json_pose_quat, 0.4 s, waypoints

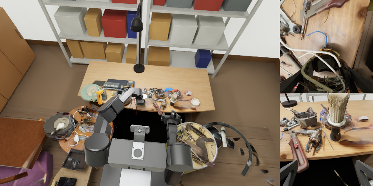R 436 -230 78, 92 0 -39, -1 -100 -3, 99. L 548 17 54, 16 -17 -97, -98 -11 -14, 68. Camera -190 -6 1283, 56 3 -83, 9 -100 2
{"right": {"position": [0.436, -0.230, 0.078], "rotation": [0.009, -0.833, 0.011, -0.553], "gripper": 0.099}, "left": {"position": [0.548, 0.017, 0.054], "rotation": [0.012, 0.735, -0.667, 0.117], "gripper": 0.068}}

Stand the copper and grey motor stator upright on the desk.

{"left": {"position": [0.548, 0.009, 0.063], "rotation": [0.071, 0.752, -0.608, 0.246], "gripper": 0.026}}
